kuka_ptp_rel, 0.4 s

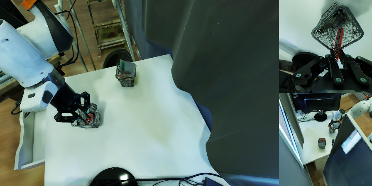R joints 61 31 -31 -130 50 177 -18, 563 218 143, 41 3 -91, -10 99 -2, 18. Camera 801 272 628, -32 31 -89, 69 73 1

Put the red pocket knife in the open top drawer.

PTP_REL {A1 11.51, A2 -3.85, A3 -13.90, A4 -0.87, A5 -9.67, A6 -5.70, A7 7.53}
GRIP(0.0)
